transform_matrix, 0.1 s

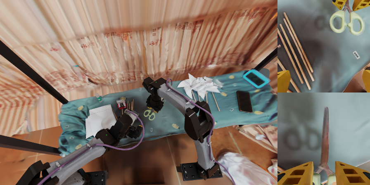R 354 -92 69, -11 3 -99, -62 -79 5, 24. L 263 40 107, 51 -45 -74, -57 -81 10, 89. Camera 46 20 835, 50 -3 -87, -8 -100 -1
right matrix: 0.780 -0.616 -0.113 0.354 -0.617 -0.787 0.032 -0.092 -0.109 0.045 -0.993 0.069; gripper: 0.024
left matrix: 0.643 -0.574 0.507 0.263 -0.374 -0.813 -0.446 0.040 0.668 0.097 -0.738 0.107; gripper: 0.089

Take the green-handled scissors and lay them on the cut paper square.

right matrix: 0.699 -0.711 -0.081 0.348 -0.706 -0.703 0.082 -0.084 -0.115 0.000 -0.993 0.098; gripper: 0.000
left matrix: 0.401 -0.709 0.579 0.280 -0.385 -0.705 -0.596 -0.014 0.831 0.016 -0.556 0.121; gripper: 0.091
